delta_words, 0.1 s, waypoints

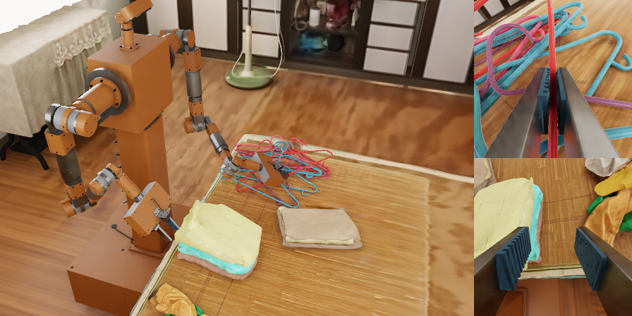R -219 1128 1213, 58 81 -9, -39 17 -90, 41. L 214 1300 1765, 74 55 40, 35 21 -91, 5. Camera 1350, 0 56 83, 100 0 0

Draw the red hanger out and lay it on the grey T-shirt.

R right 0 tipaway 0 open 1 L right 2 up 4 away 3 tipaway 0 close 5
